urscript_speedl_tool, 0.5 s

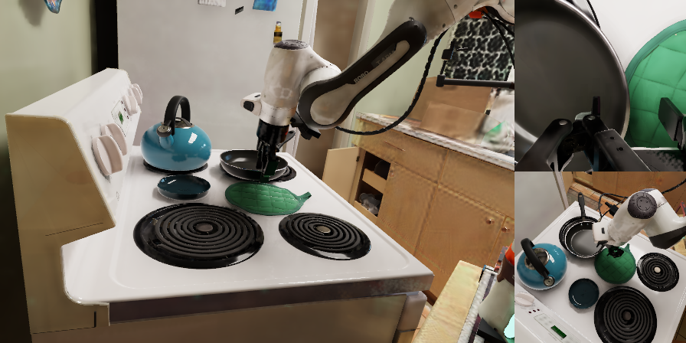R 49 288 854, -6 95 31, 20 31 -93, 57. Camera 330, 4 32 95, 99 -12 0

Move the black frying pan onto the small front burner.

speedl(in_tool([0.001, 0.000, 0.000, 0.00, -0.01, 0.01]), a=5)
rq_move(255)
